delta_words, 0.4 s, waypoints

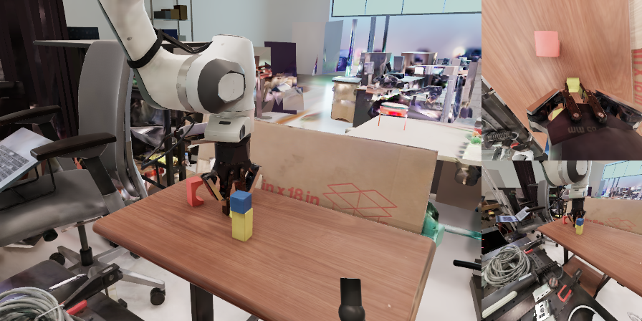R -18 354 671, 0 100 0, 84 1 54, 29. Camera 369, 0 34 94, 100 0 0

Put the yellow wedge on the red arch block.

R left 13 up 56 away 6 tipaway 0 close 29
